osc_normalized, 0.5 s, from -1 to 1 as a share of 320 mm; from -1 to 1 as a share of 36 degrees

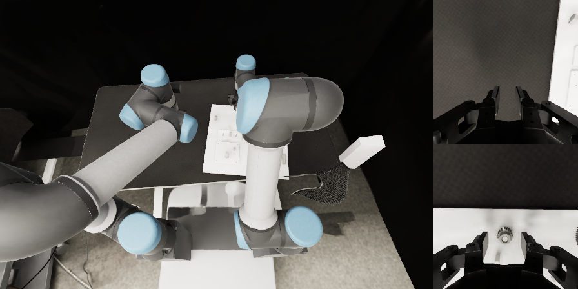R 596 -125 39, 0 0 -100, -13 -99 0, 43. L 429 179 181, 9 0 -100, -9 -100 0, 23. Camera -96 3 949, 47 0 -88, -4 -100 -2

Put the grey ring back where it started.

[-0.001, 0.001, 0.000, 0.011, -0.005, 0.000, 0.96, 0.000, 0.000, 0.000, 0.000, 0.000, 0.000, 0.47]
